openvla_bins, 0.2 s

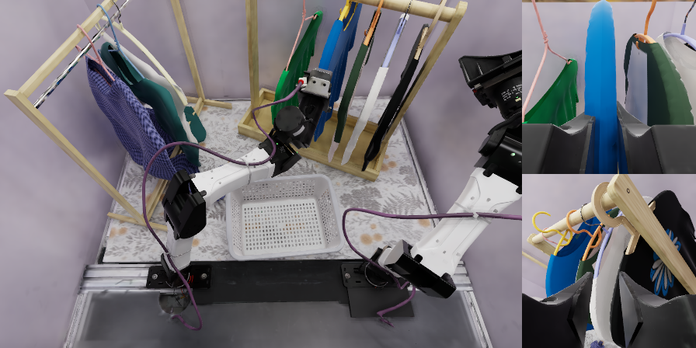R 414 -217 564, -1 -89 45, 77 28 57, 29. L 160 -247 721, 35 -93 8, 92 32 -23, 14. Camera 943, -2 -52 -86

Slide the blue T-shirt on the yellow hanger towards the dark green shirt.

128 128 128 128 128 128 82 127 128 128 129 130 127 0
